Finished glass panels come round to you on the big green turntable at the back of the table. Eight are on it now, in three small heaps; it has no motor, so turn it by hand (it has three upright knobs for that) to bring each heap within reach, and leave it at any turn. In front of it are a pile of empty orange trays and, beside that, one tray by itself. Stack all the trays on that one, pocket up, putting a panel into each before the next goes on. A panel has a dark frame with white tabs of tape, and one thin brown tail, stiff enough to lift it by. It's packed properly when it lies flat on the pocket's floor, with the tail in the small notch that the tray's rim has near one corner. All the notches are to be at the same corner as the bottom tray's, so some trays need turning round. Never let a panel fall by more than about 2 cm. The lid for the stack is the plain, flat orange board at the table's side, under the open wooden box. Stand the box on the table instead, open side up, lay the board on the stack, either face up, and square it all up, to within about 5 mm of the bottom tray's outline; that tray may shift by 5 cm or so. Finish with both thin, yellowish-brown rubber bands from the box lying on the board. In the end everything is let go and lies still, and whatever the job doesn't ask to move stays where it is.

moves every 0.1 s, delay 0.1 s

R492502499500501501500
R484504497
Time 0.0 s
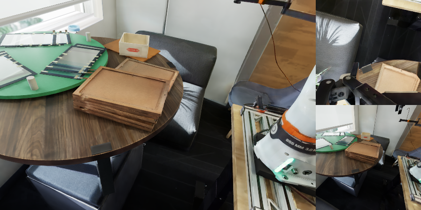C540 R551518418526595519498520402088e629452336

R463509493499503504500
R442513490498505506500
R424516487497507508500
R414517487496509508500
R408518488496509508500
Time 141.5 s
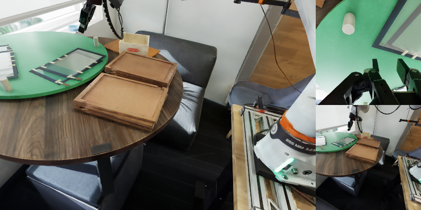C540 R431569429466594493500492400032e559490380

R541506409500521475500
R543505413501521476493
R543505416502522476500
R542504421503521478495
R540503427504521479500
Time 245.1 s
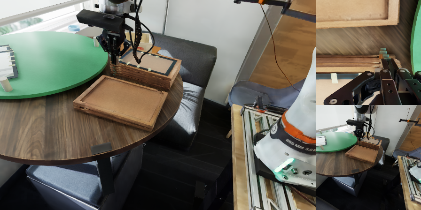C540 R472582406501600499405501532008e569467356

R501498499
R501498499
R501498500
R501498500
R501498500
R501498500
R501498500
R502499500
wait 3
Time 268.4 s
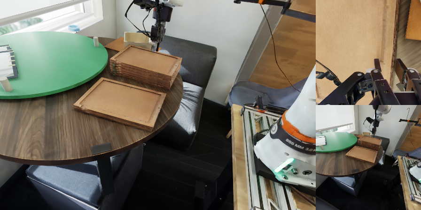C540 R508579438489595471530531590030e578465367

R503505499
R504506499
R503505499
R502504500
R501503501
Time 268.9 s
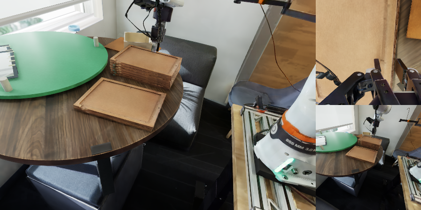C540 R509579437490595471531531590030e578465367

R501502501
R500493501
R499484501
R483475491506490503500
R468468481510481507500
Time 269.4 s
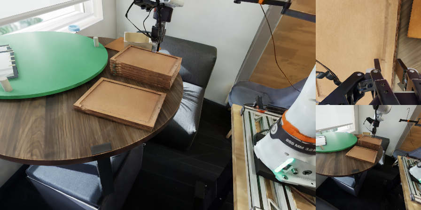C540 R507577436490595471526531592030e579464365

R448472467517469511500
R434480458522461514500
R428490451525456514505
R429496449526453513505
R430498451527453511506
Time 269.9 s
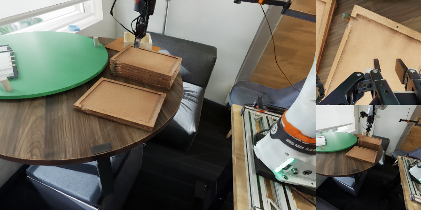C540 R483572421485598487479510597034e579462358

R431498453527453510500
R430496455528453507500
R428497457529452506500
R424498458530453503500
R420500459530453502500
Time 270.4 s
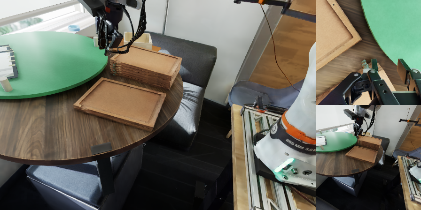C540 R456571398477597511423475559036e572464350

R415500460531454499505
R412500460532454498505
R410500459532455496506
R408500459533456494500
R407499459534457492500
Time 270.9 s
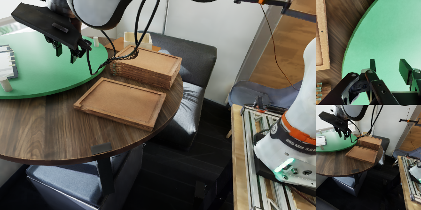C540 R428570379469590532405469495043e559474342

R408499460535458489500
R414499464534462488500
R419499467532466488500
R434499477525474490500
R447498485520481493500
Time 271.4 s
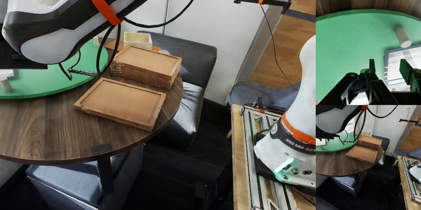C540 R404571363464581547416493446043e546490335

R463498495513489497500
R475496502509494499500
R484496505505497500500
R489495505504499500500
R492496503
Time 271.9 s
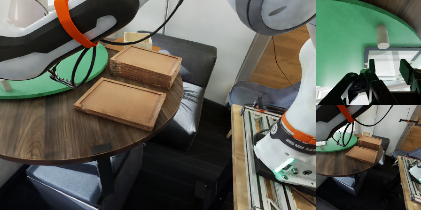C540 R398571362462578550420500440043e541500333

R493497503
R495499502
R496500502
R498501501
hold
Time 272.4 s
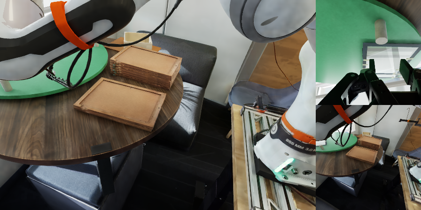C540 R396570363462576552420501440043e540502333

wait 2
R502500499
R502500499
R502500499
R502500499
R502499499
R502499500
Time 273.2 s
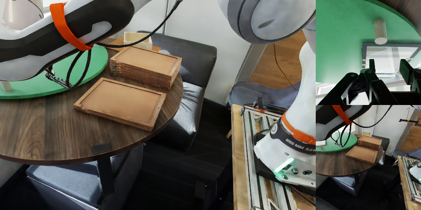C540 R396570363462576552420501440043e540502333

R502499500
R502499500
R502499500
R502499500
R502499500
R502499500
R502500500
R502500500
R502501500
R504509500498499499500
R505516500496499497500
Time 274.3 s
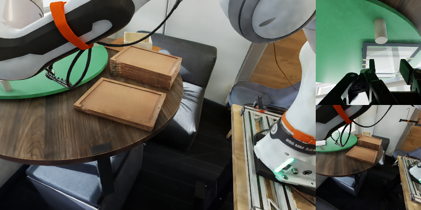C540 R397571363462577552420501440043e540502333

R506521500495498497500
R505522500494498497500
R503521499494498498500
R501518497494498499500
R499515496494498499500
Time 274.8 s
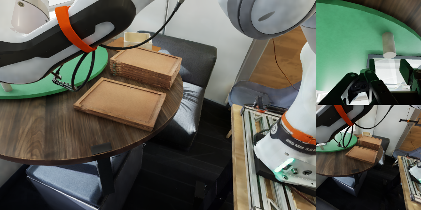C540 R400578364466580549421503439043e540502335

R498511496495499500500
R496511497495499501500
R496512498496499501500
R495513498496499502500
R494513498497499502500
